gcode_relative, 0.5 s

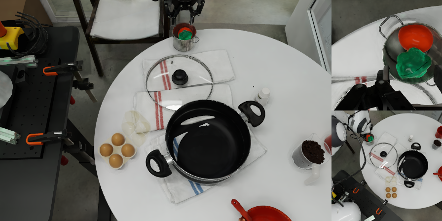R 537 341 116, -2 0 -100, 100 5 -2, 57. Camera 451 -351 765, 0 46 -89, 100 -6 -2

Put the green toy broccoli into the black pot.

G91 G1 X-0.6 Y0.1 Z-30.6 A0.3 B0.2 C0.6 S56.3
